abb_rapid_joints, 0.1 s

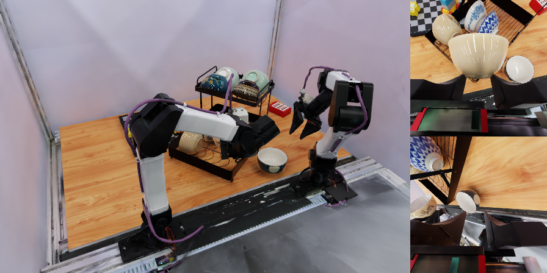R joints -35 61 48 -73 -32 -10, 153 -308 133, 34 41 -85, -30 -81 -51, 48. L joints -87 91 63 -35 -57 -61, 141 -28 146, 85 -20 -49, -22 -98 3, 62. Camera -548 381 775, 74 -33 -58, -40 -92 0
T_ROB_R: MoveAbsJ [-34.6,61.3,48.3,-73.3,-32.0,-10.4], vmax, fine, tool0;
T_ROB_R: g_MoveTo 47.6;
T_ROB_L: MoveAbsJ [-87.1,90.9,63.3,-35.3,-57.3,-60.5], vmax, fine, tool0;
T_ROB_L: g_MoveTo 61.6;

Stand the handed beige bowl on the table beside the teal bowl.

T_ROB_R: MoveAbsJ [-25.5,65.1,52.5,-79.9,-31.1,1.6], vmax, fine, tool0;
T_ROB_L: MoveAbsJ [-91.4,91.1,56.3,-8.7,-62.6,-38.0], vmax, fine, tool0;
T_ROB_L: g_MoveTo 46.9;
